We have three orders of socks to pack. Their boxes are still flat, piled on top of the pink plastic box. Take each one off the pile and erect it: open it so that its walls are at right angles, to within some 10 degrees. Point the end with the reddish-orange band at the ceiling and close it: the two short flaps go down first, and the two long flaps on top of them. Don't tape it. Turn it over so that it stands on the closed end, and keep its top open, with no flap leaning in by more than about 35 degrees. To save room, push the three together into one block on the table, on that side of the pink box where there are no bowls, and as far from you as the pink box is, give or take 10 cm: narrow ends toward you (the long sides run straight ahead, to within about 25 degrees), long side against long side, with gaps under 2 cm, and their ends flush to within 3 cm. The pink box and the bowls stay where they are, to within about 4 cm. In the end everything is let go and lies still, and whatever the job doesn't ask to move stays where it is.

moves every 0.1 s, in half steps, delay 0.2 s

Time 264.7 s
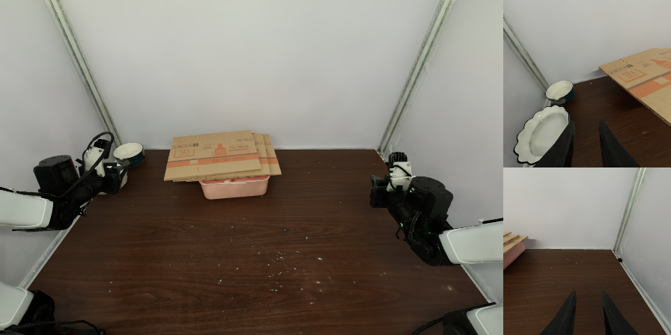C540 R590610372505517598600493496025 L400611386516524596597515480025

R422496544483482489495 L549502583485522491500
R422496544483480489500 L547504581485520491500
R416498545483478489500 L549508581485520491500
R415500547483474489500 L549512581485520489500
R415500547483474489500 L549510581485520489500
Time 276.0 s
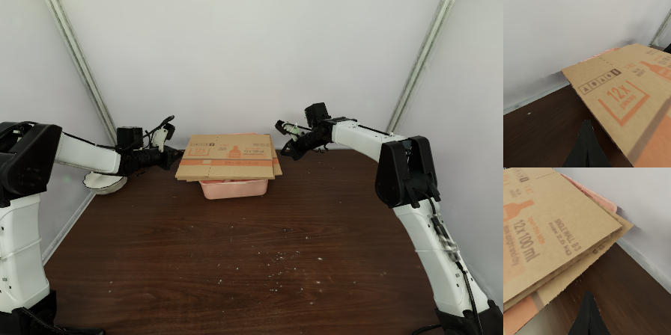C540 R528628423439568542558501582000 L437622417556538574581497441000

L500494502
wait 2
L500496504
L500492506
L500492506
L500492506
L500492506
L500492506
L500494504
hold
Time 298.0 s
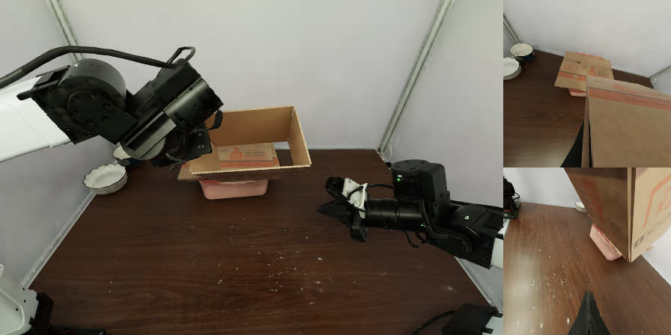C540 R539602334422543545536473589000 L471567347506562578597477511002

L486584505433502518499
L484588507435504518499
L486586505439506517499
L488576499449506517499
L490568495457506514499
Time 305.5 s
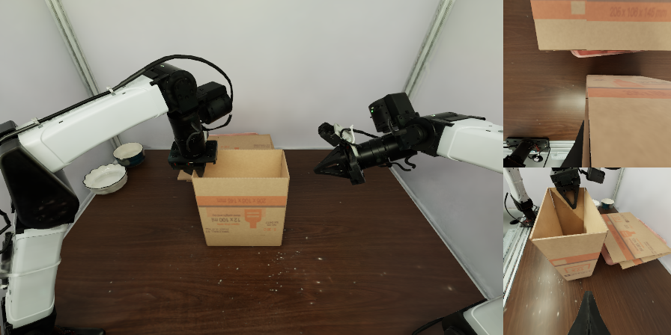C540 R539591355418554519519495598000 L468598356501599517600499502002

R503510480486494503500
R501508484490496503500
R501506490494498502500
R500502494
hold
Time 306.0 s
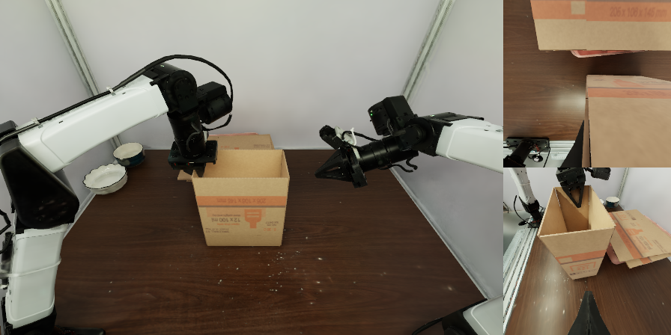C540 R539592352417554513516500599000 L468598356501599517600499502002

hold
R502504500
hold
R502504500
R502504500
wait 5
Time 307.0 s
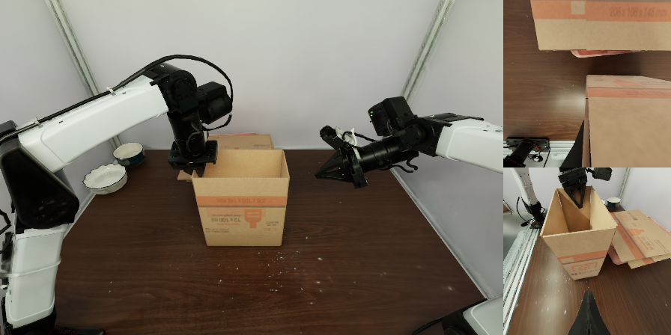C540 R539592352417554512515501599000 L468598356501599517600499502002

hold
hold
L500502500500500500540
L500500500500500500540
L500500500500500500535
L500500498500500500506
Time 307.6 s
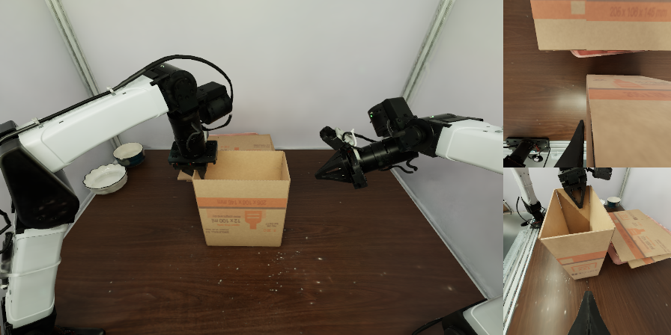C540 R539592352417554512515501599000 L468598356501599517600499502024

hold
hold
hold
hold
L498458500514500497516
L500418502530500494516
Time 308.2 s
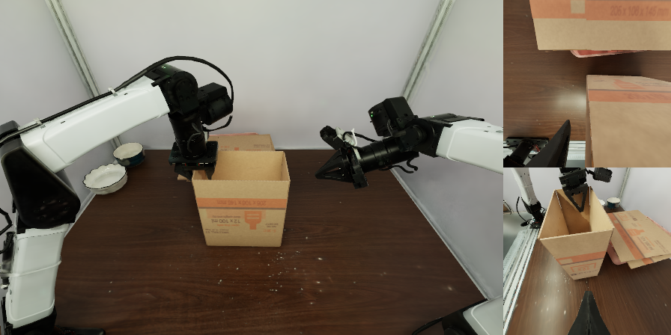C540 R539592352417554513515501599000 L469598356500599517600499502044

L498400504538500494510
L498386504544500494500
L494388498542500494500
L490394499540498496500
L488390501546496497500
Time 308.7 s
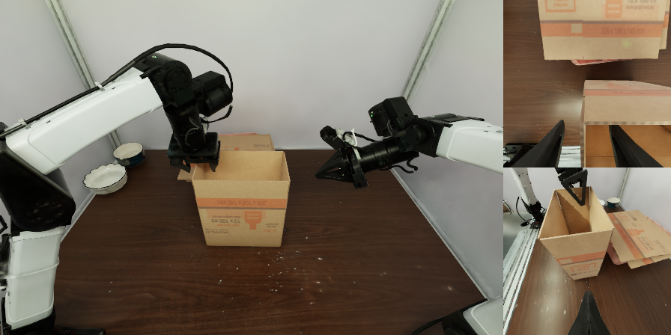C540 R539592352417554513515501599000 L470590358503596528600497500060

L488380499554496499500
L458396498544506500500
L428412500532516498500
L410434507522522497500
L428454508520532497460
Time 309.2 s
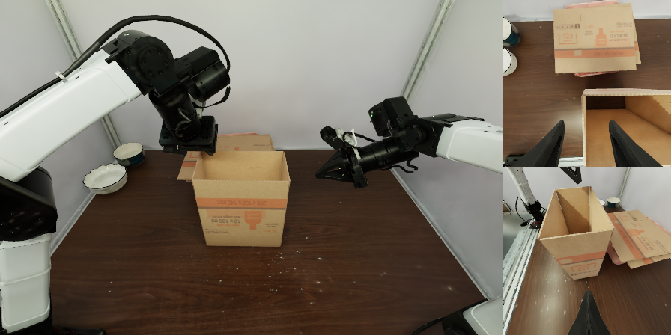C540 R539592352417554513516501599000 L469577356504588547600498496060

L464474506518544495460
L494490498518556493460
L506490500518562491479
L506484500521562489486
L504476502523562487500
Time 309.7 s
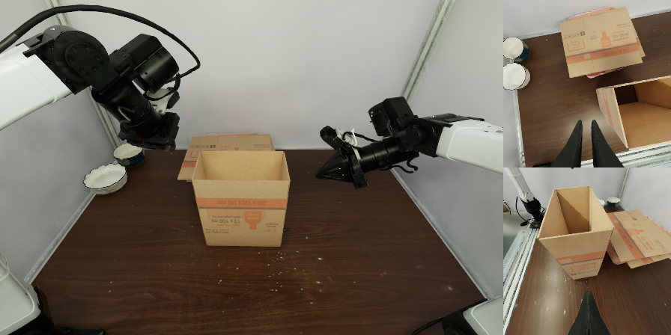C540 R539592352417554513516501599000 L454575355512586549597500478007

L506478500523562487500
L506480498521564487500
L506482498521564487500
L506484496521564489500
L514488495521566483500
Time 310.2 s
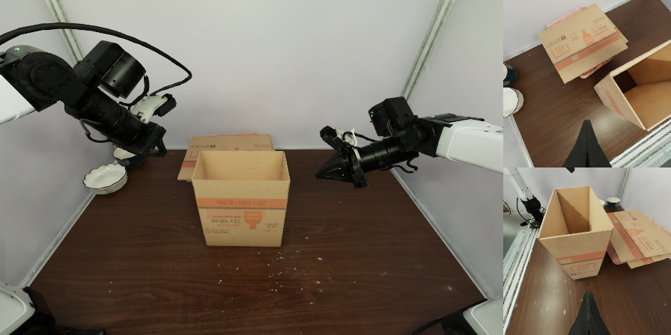C540 R539592352417554513516501599000 L450577354530583546585498448000

L522492495521566477500
L526496497520568473500
L528496494522568471500
L530494494522568469500
L530492492522568467500
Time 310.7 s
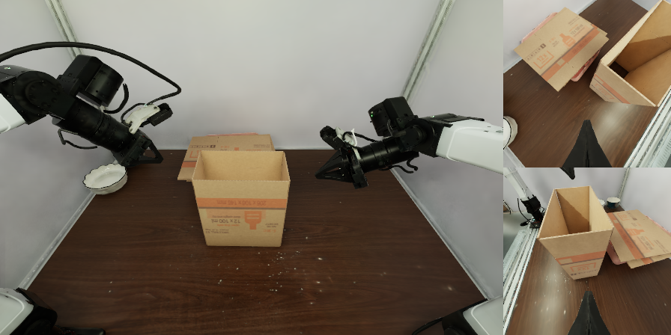C540 R539592352417554513516501599000 L448582354549579536565495424000

L530492492522568467500
L530496492522568467500
L529506490518566469500
L525508489514560471500
L523502487513554473500
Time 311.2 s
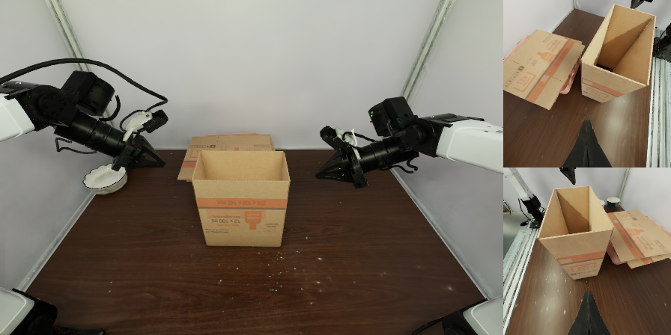C540 R539592352417554513516501599000 L449586354570569521535493407000

L519500483511548475500
L517496481509546475500
L515492483509544475500
L513484487509536477500
L513476487507524482500
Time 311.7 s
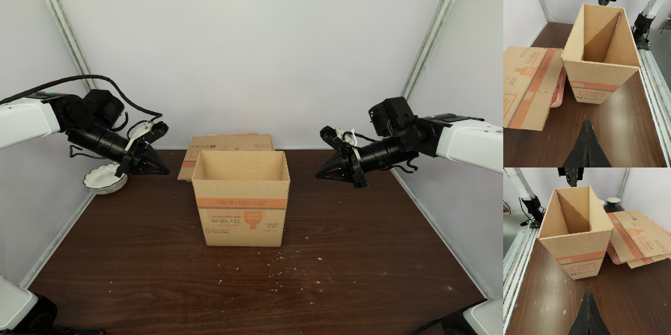C540 R539592352417554513516501599000 L450592354579561504508495400000

L511470485505516484500
L511466487503510486500
L510468491501506488500
L510470493501504488500
L508474496499504490500
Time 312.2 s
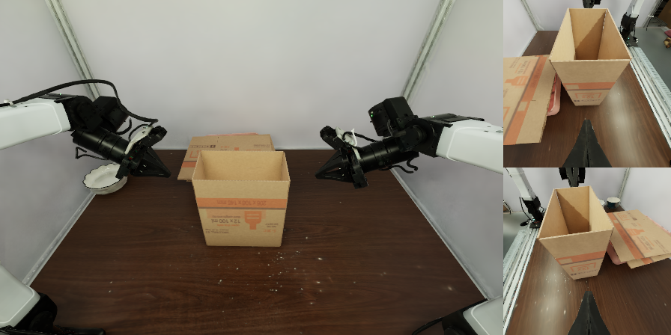C540 R539592352417554513516501599000 L451592354582557496496498400000

L506484496500502494500
L504490498
hold
hold
hold
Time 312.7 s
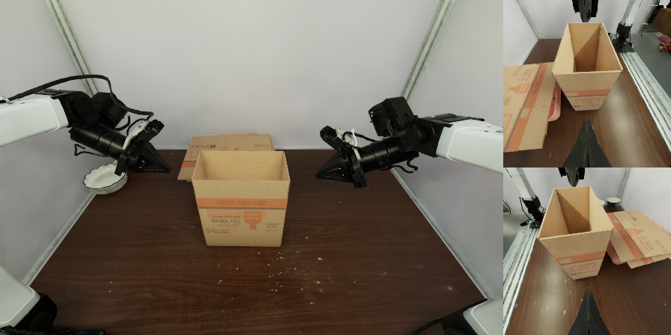C540 R539592352417554513516501599000 L452589353585553495495499400000

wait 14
R476490499498496496500 L520498499500502504500
R452478497498492494500 L540492498500504506500
R432468498497488490500 L558486497501506510500
R418458501499486490500 L570482496503508510500
R418468503500490492500 L574488500500504508500
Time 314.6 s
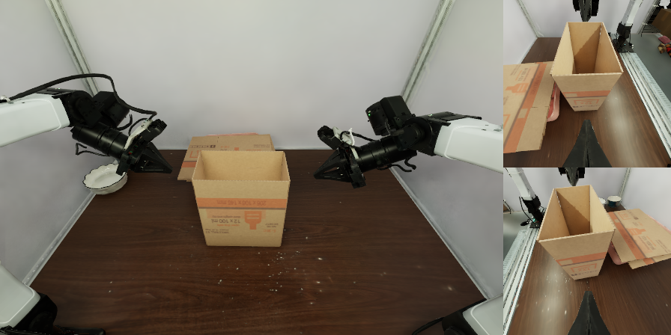C540 R537591351417555511514501599000 L454588353584555494494498400000

R420482503498496494500 L576494504
R428498500 L572504506
R432502506 L567508510
R441504513 L557516513
R447504517506504502500 L549520513504496500500
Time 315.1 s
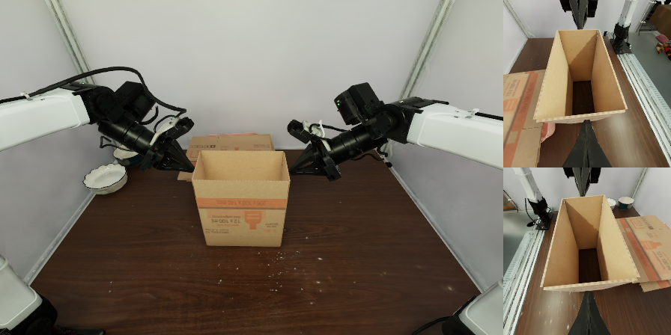C540 R522589350419559504507503600000 L468587351581558490490496401000

R457502518508504504500 L539520510
R463504516508502504500 L530528506
R469510514506502504500 L522534503
R472520510 L520536501
R474526507 L518534499
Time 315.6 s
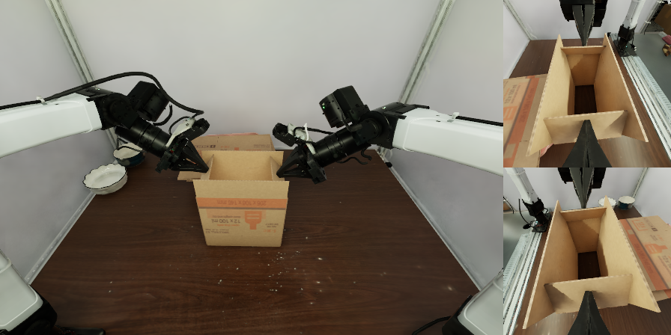C540 R516590350419559506509502600000 L475588352581558492492498400000

R478528505 L518532499
R480528505 L516532497
R482526505 L514532497
R484520505 L512528497
R484514505 L510522497
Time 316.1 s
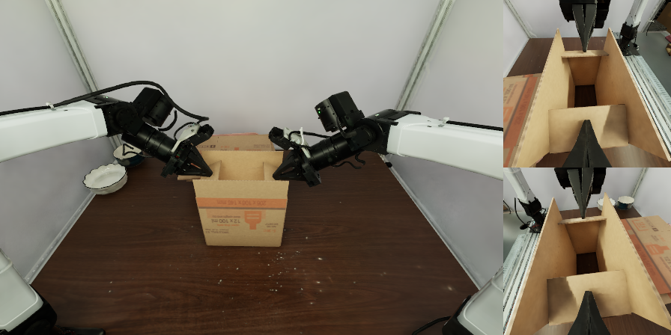C540 R514593351419558507510502599000 L476592353581558493493498400000

R486510503 L510518497
R486510501 L508516496
R486510501 L506516496
R486510501 L504510496
R488510501 L502504500
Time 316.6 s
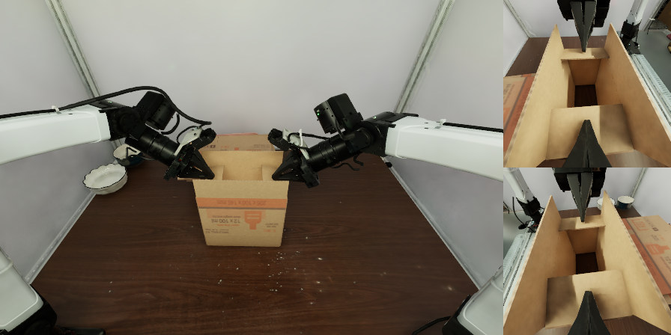C540 R514594351419558507510502599000 L477594353581558493492498400000

R494508502
R498504502
hold
hold
hold
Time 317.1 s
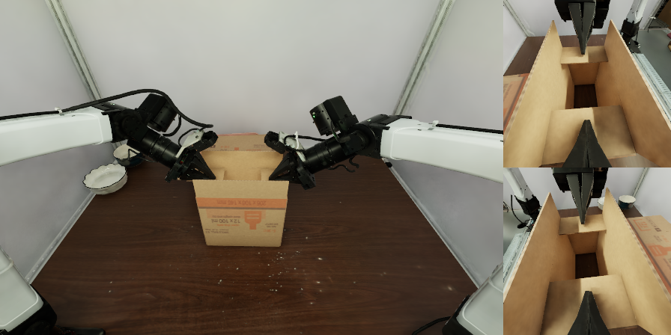C540 R512595352419558507509501600000 L478595352581558493492498400000

hold
R502456500502500498500 L498456500496498500500
R504414500504498498500 L496414498494498502500
R496376496508498496500 L504378502486494505500
R488356493512498495500 L510362501482492507500
R480402459509496489500 L517410515474492509500
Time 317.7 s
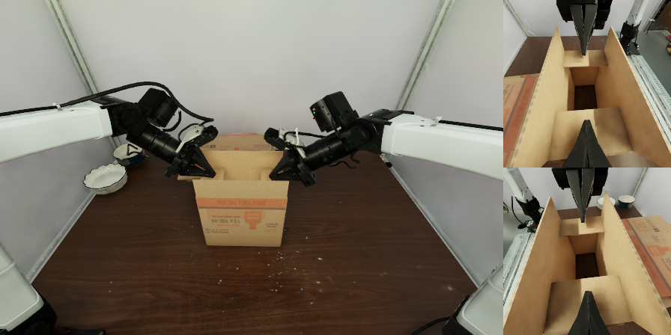C540 R512590352420559507510501600000 L478589354581558493493498400000

R474456429505498486500 L522464531467492514500
R473498417501498484500 L523502545465492516500
R473502415503502486500 L525518555469486510500
R477494419507504490500 L527514555476480501500
R476492421510506493500 L527508555482476495500
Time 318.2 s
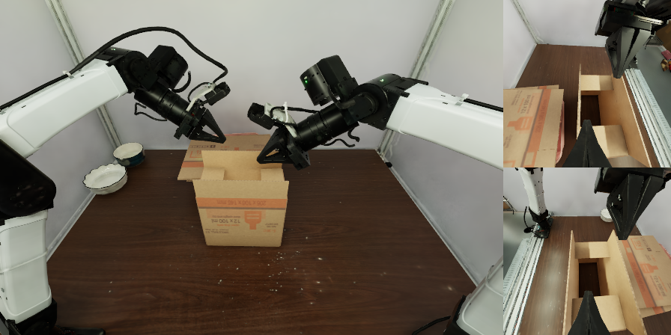C540 R504576344421561508505494600000 L486574364580559492497490401000

R485488447510506497500 L521492545492480492500
R480506467512508497500 L531504546494482494500
R475524485516508499500 L536526540490484497500
R475528489516506499500 L536528532492486498500
R482522509512504501500 L526520507492494502500
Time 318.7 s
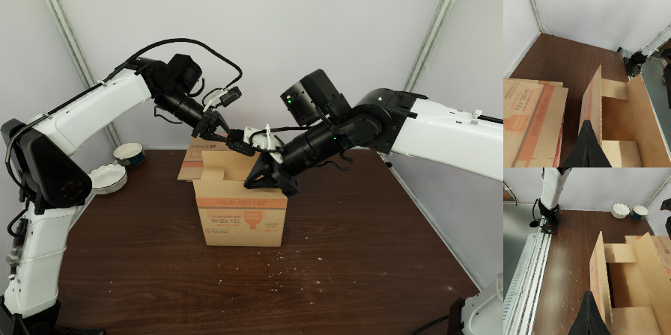C540 R498581330426567508503491600000 L491580372581559493508477403000

R490502537512504507500 L515508483494502506500
R495490556511506509500 L504496466496506506500
R497496560506504506500 L500488456496508508500
R499500558 L495488450496508508500
R497494554504498504500 L491486446497510510500
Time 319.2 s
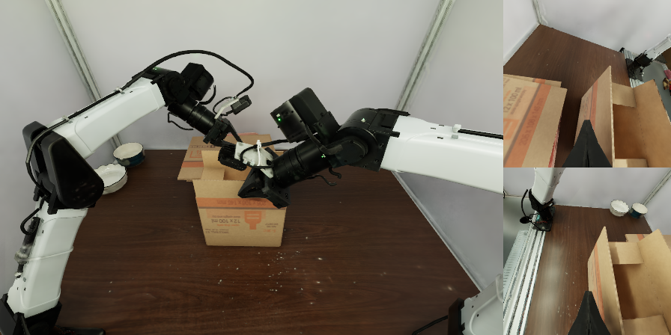C540 R495586331427567513505487599000 L495586372579561491511471405000

R493482550506496508500 L491488446500508508500
R493474548509494510500 L487492445502508506500
R493482544509494510500 L487496447504506502500
R492488542509494510500 L489488455510504497500
R492486535509496510500 L496476472514504493500
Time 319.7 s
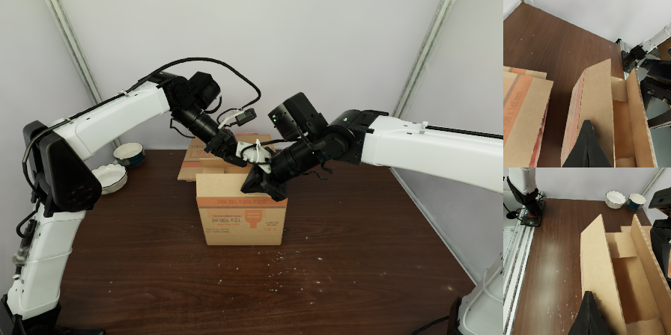C540 R496592339429569513507488599000 L496591364573566483510465407000

R491488527507494510500 L499474486516502491500
R493488518507494510500 L502474496515502489500
R493490514506494508500 L498482494512500491500
R495494512504496506500 L498480494512500491500
R497500510504496506500 L498486492510500493500
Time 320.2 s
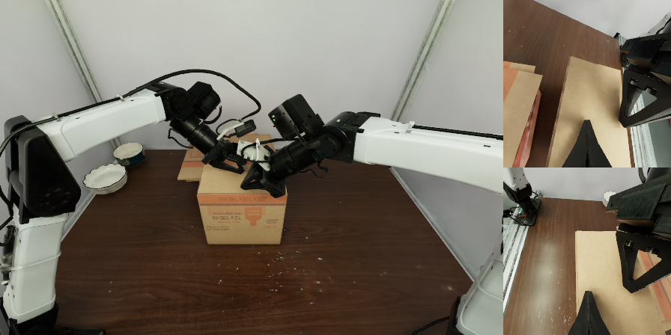C540 R495594344428568514507486599000 L495594359573566482508466406000

R498504508502496504500 L498490492508500496500
R500506508502496504500 L498496492
R500502508 L496496492
R500502506 L494496492
R502502504 L492496492
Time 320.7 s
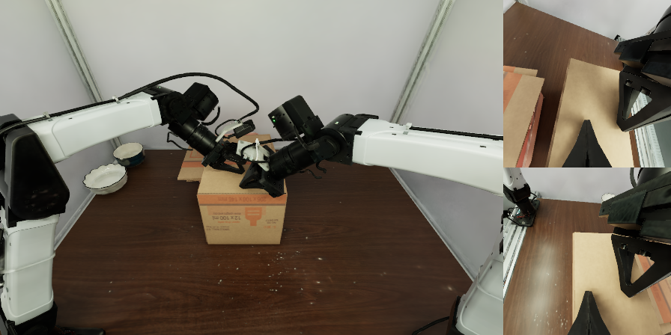C540 R495595345427567515506485599000 L495594359575564485507469405000

R502502504 L491496490
R504502504 L491496490
R504502504 L491496490
R504502504 L492496492
L494498494
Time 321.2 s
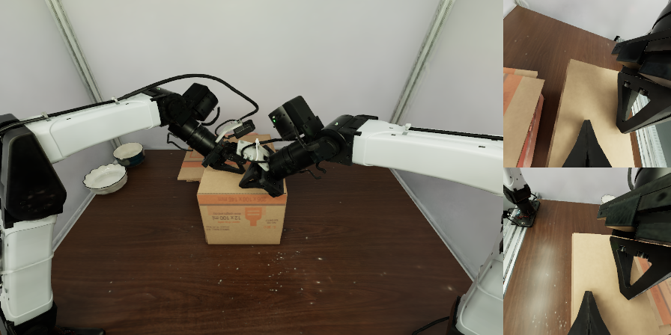C540 R495595345426566515506485599000 L496594359576564486507470405000

L496496494
L496496496
L498496496
L500496498
hold
